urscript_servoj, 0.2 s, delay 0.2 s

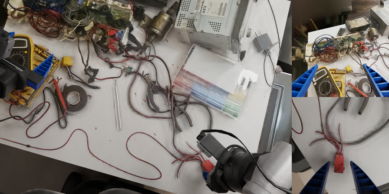R joints -22 -66 48 -134 125 -72 94, 194 -174 40, 0 24 -97, 87 -49 -12, 47. L joints 16 15 36 -142 -126 -79 -64, 333 327 194, 77 -19 -61, -24 -97 -1, 102. Camera 174 3 1000, 15 4 -99, 28 -96 0
servoj([-0.3797, -1.1558, 0.8423, -2.3320, 2.1851, -1.2557, 1.6367]) # right
rq_move(139) # right
servoj([0.2838, 0.2558, 0.6352, -2.4785, -2.1919, -1.3702, -1.1181]) # left
rq_move(0) # left

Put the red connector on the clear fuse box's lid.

servoj([-0.3891, -1.1303, 0.8864, -2.3002, 2.2176, -1.2339, 1.6436]) # right
rq_move(140) # right
